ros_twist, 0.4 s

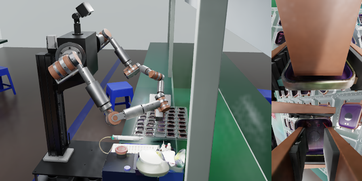R 503 -99 99, 0 71 -71, 0 -71 -71, 17. L 503 -88 85, 0 -71 -70, -100 0 0, 46. Camera 517 -1776 874, -10 93 -34, 99 10 0

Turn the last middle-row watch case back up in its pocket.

right_twist: {linear: {x: 0.000, y: -0.056, z: 0.050}, angular: {x: 0.00, y: 0.00, z: 0.00}}
right_gripper: {position: 0.015}
left_twist: {linear: {x: 0.000, y: 0.000, z: 0.000}, angular: {x: 0.00, y: 0.17, z: 0.17}}
left_gripper: {position: 0.035}
